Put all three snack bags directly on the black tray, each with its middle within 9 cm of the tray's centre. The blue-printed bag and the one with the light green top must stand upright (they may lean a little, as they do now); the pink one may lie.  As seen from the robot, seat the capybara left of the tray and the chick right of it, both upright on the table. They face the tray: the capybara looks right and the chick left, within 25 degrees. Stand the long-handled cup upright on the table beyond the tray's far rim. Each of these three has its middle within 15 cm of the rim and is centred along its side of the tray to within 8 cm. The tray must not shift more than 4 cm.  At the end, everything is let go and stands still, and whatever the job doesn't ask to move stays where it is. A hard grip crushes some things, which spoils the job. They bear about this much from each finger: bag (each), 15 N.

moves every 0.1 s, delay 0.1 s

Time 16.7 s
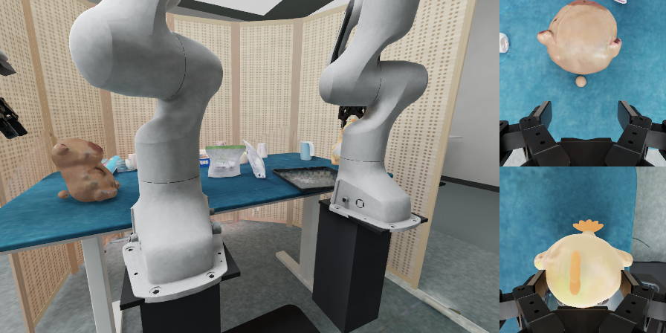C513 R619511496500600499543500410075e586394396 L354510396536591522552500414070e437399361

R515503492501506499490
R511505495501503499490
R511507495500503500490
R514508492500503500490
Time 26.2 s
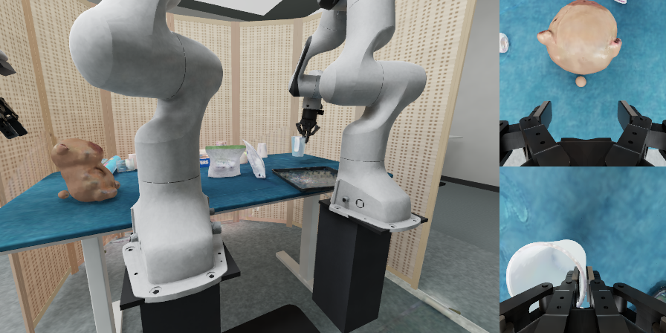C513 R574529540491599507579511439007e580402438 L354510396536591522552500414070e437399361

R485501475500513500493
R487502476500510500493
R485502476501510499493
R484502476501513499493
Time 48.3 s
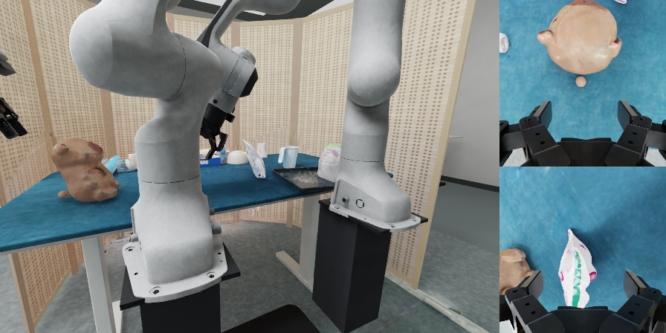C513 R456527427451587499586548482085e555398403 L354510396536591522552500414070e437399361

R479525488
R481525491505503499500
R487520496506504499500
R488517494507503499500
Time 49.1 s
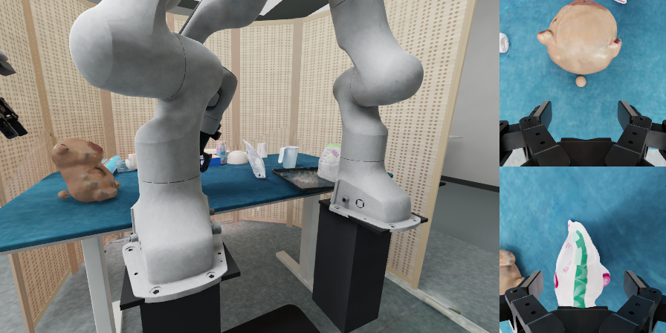C513 R446541422452587509585549482082e535407397 L354510396536591522552500414070e437399361

R500501500500500499469
R500500501501500500479
R501500502501500500482
R501501500500500500489
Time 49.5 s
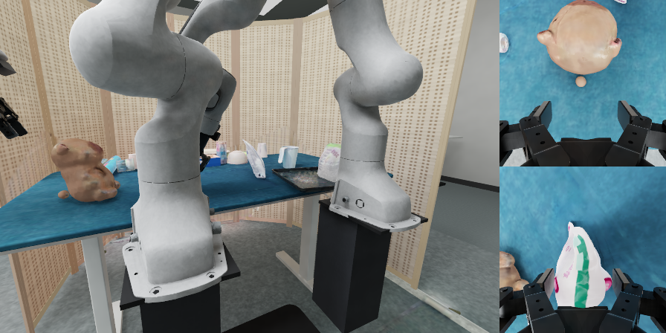C513 R446541422452587509585549483052e535407398 L354510396536591522552500414070e437399361

R507492503
R512482507
R515473509
R512471507
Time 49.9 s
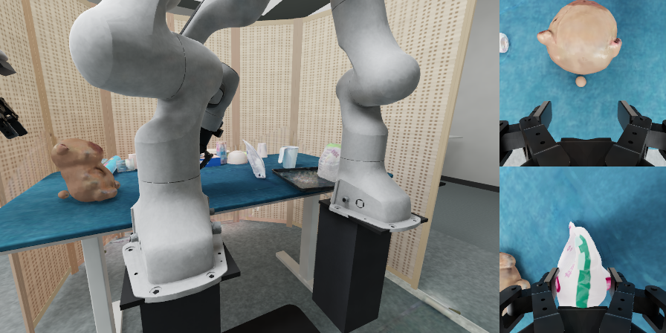C513 R450535424452587509586549482051e539405401 L354510396536591522552500414070e437399361

R508486503
R503497500
hold
hold
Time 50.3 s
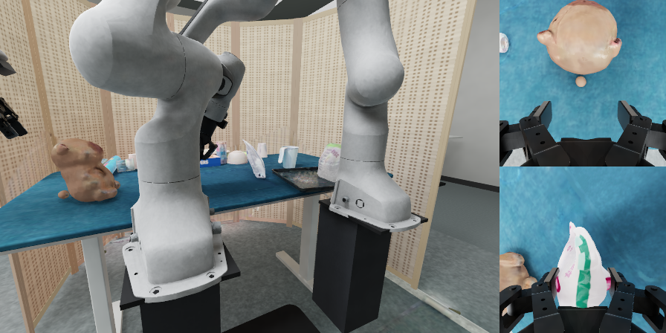C513 R452532425452588509586548483051e544402406 L354510396536591522552500414070e437399361

R499498501e500499494
R500498502e500499494
hold
hold
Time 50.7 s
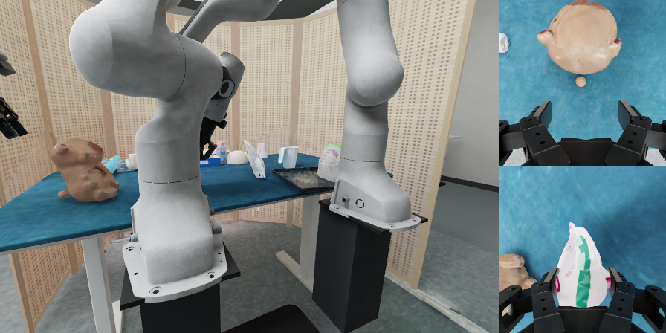C513 R452532425453588509586548482051e544402406 L354510396536591522552500414070e437399361

R498499502
Re496502497
Re496502496
R501501498e497501496
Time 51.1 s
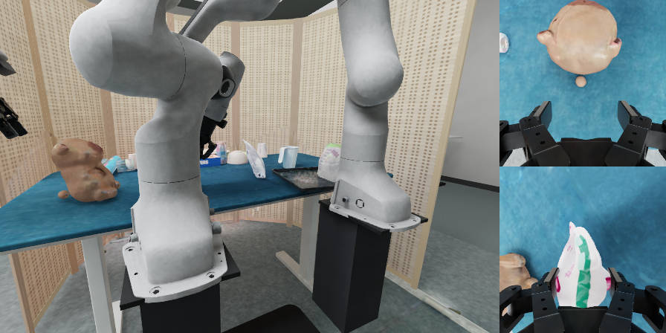C513 R452532425452587509586549483051e545401405 L354510396536591522552500414070e437399361

Re497501496
hold
hold
hold
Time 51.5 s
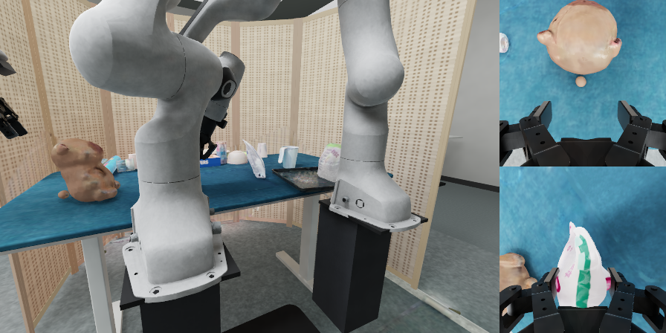C513 R452532425452587509586549483051e545401405 L354510396536591522552500414070e437399361

hold
hold
hold
hold
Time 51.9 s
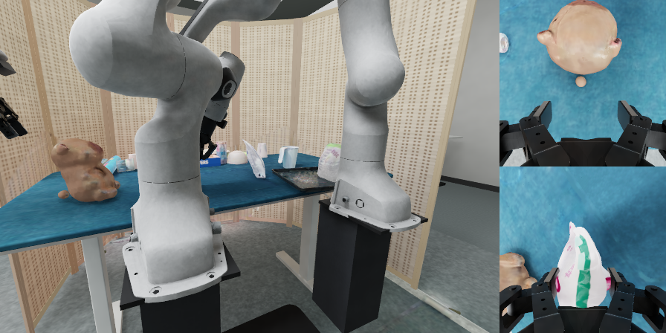C513 R452532425452587509586549483051e546401405 L354510396536591522552500414070e437399361

hold
R514498506500495500500
R527496512500489500500
R535495515499488500500
R533495514500488500500
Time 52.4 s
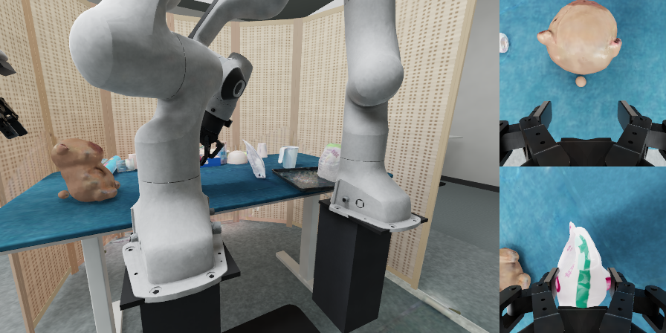C513 R461530429452587503587549493051e553398404 L354510396536591522552500414070e437399361

R530497511500487500500
R530496512500488500500
R532495514500488500500
R532495512500487500500
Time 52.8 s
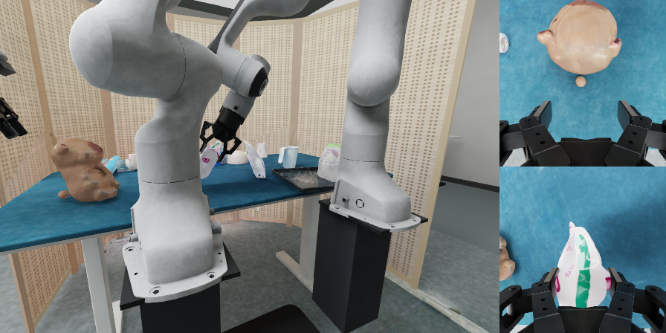C513 R474529434452588495587548509051e567395401 L354510396536591522552500414070e437399361

R531496510499487500500
R531496514499487501500
R532497514500487501500
R531497514500488500500
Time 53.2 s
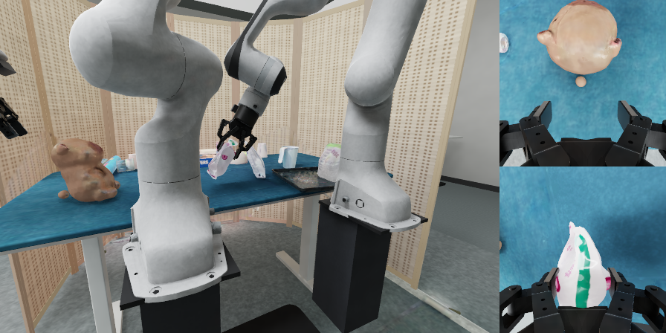C513 R487528438454587485583549526051e577393399 L354510396536591522552500414070e437399361

R530498515500488500500
R529498516500487500500
R530499518500488501500e505500494
R529499518500487501500e501500495
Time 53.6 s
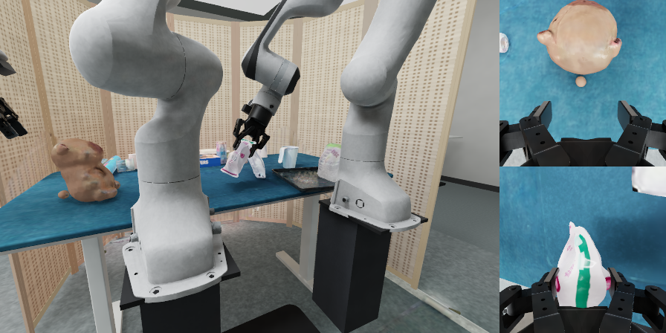C513 R500527445457587477578548540051e583393397 L354510396536591522552500414070e437399361

R528500519500487500500
R527501519500488500500
R527501520500488500500
R528501521500487500500
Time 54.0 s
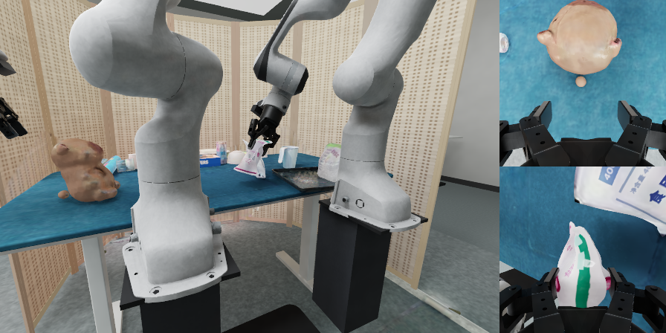C513 R512528451462587470568549554051e583393398 L354510396536591522552500414070e437399361

R526502522500487500500
R525502522499487501500
R527503521499487500500
R527502521500488500500
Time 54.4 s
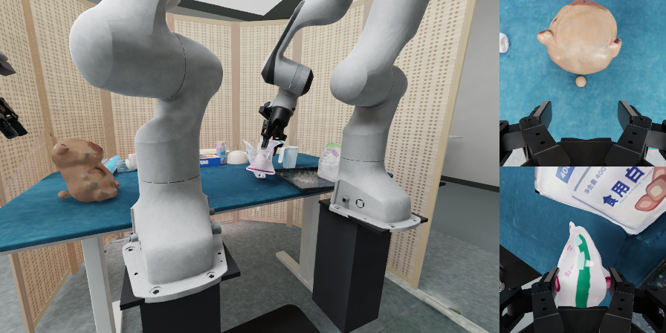C513 R524529459469587463557549566051e581393404 L354510396536591522552500414070e437399361

R526502522500488501500
R526503522500487501500
R526504522500487500500
R526503522500487500500
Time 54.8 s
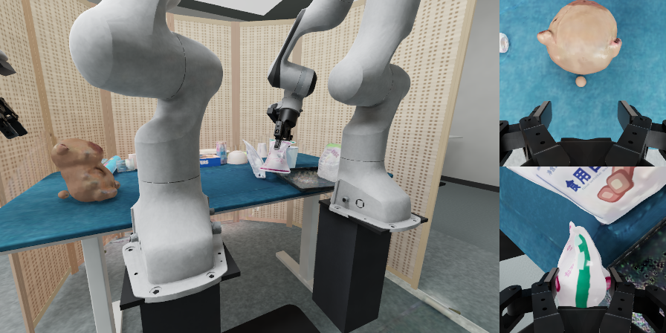C513 R535530468476588458543548576051e579394411 L354510396536591522552500414070e437399361

R526503521499487500500
R526504521499488500500
R526506522500488500500
R525506521500487501500
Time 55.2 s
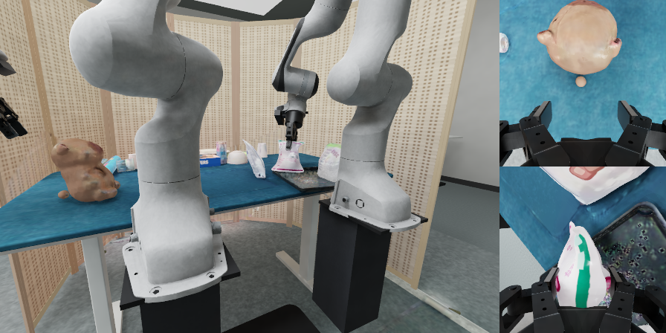C513 R546532476484588454529548583051e576395419 L354510396536591522552500414070e437399361

R524505520500488501500
R514503513499494501500
R509505510500496500500
R509507508500495500500
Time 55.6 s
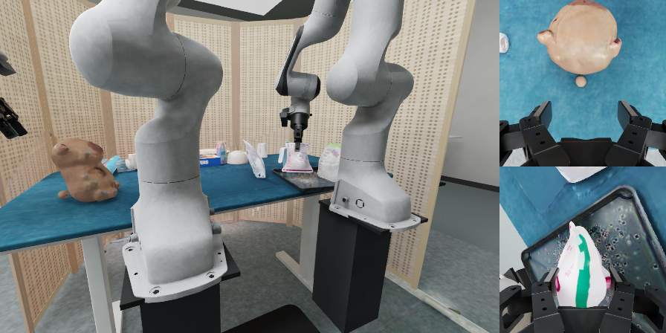C513 R553534481489587452519549585051e575397425 L354510396536591522552500414070e437399361

R512509511500496500500
R508506509
R502506505
R499507502
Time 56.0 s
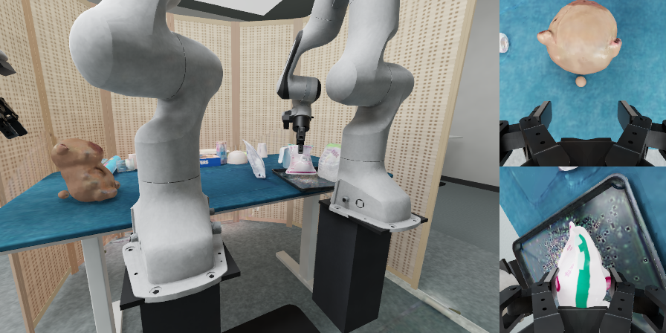C513 R557536484491587452516549586051e573398428 L354510396536591522552500414070e437399361

R499510501
R498509502
R498508502
R498508502
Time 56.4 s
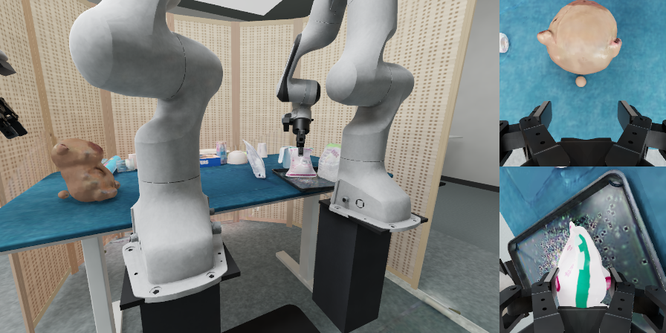C513 R557539484492587452516549586051e573399430 L354510396536591522552500414070e437399361

R498507502
R498504502
R498503502
R498503502
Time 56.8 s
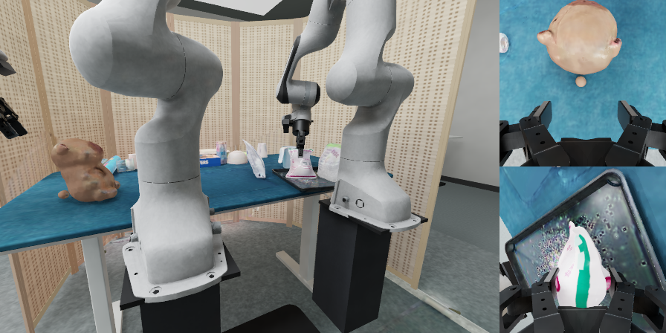C513 R557541484492587452516549586051e572399431 L354510396536591522552500414070e437399361

R498503502
R498503501
R499502501
R499502501
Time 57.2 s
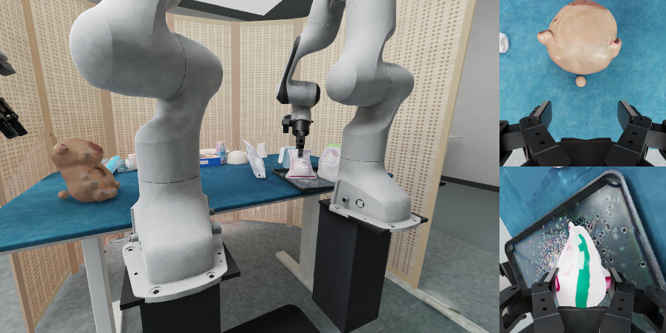C513 R557541484491587452516549586051e572400431 L354510396536591522552500414070e437399361

R499502501
R499502501
R499502501
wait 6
R499501501500499500519
R499501501500499500519
R500499502500500500516
R501495502500500500507
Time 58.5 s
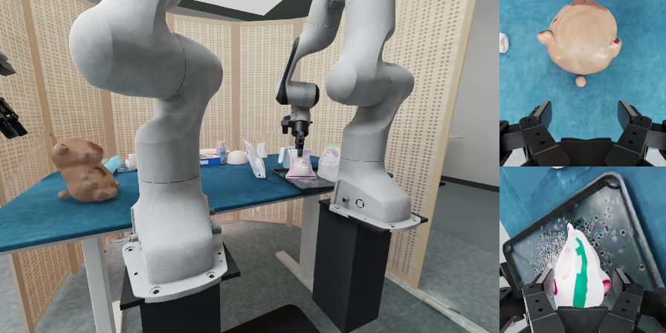C513 R556542484491587452515549586070e572400431 L354510396536591522552500414070e437399361

R503476512
R505458520
R507446524
R507450520
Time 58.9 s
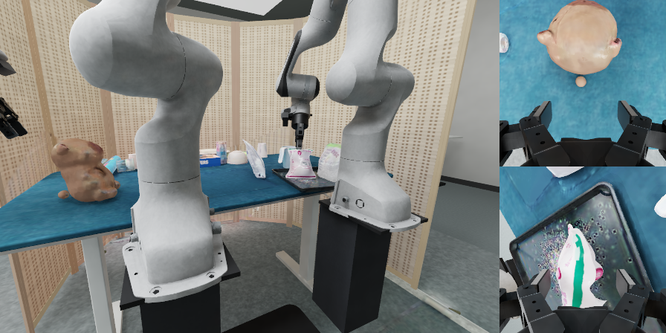C513 R558528492491588453515548586070e574398428 L354510396536591522552500414070e437399361

R504453512
R503450507
R503466501
R503489498
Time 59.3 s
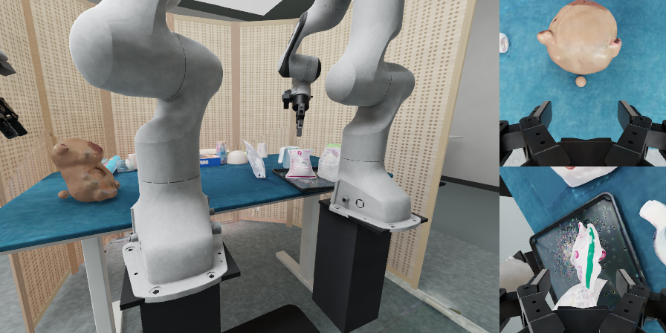C513 R558509496491588453515548586070e577396423 L354510396536591522552500414070e437399361

R502506498
R502503500
R501496500
R501496498
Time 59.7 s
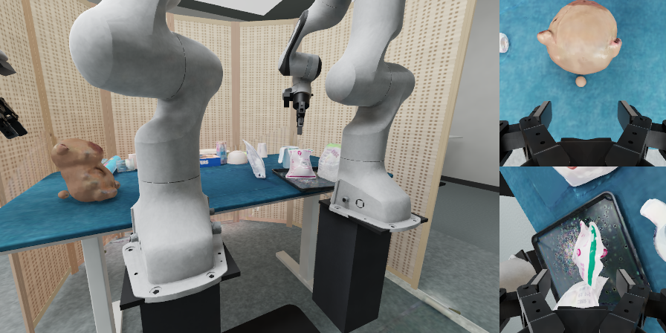C513 R558511496491587452515549586070e577396423 L354510396536591522552500414070e437399361

R502499499
hold
hold
hold
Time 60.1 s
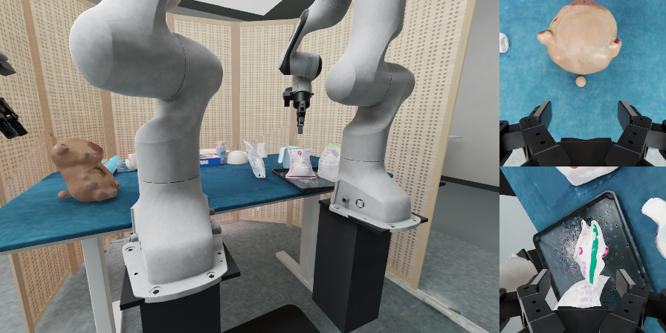C513 R559511495492587452515549586070e578396421 L354510396536591522552500414070e437399361

hold
R488500498505506499480
R477500496510512498480
R470500492513515498483
R472500491511515497493
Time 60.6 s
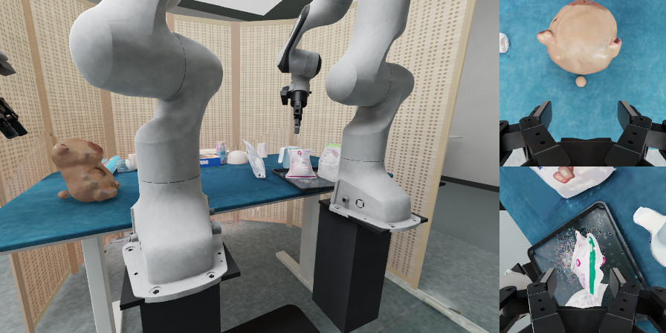C513 R551510494488592464529538588050e579395415 L354510396536591522552500414070e437399361

R474502495511514496500
R473501495511514495500
R473501494511514494500
R475500494510514494500
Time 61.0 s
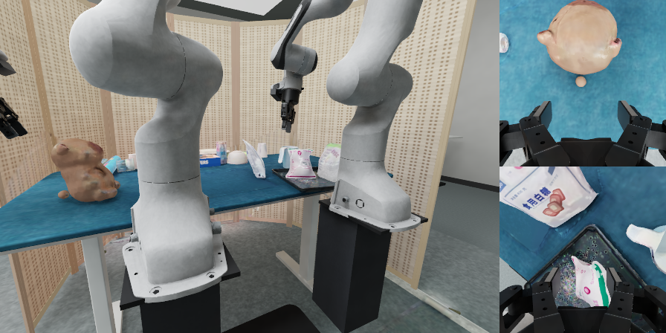C513 R540511492489598481549522584050e582393405 L354510396536591522552500414070e437399361

R475501495510515493500
R474501495510515493500
R474500494509514492500
R475500495508514492500
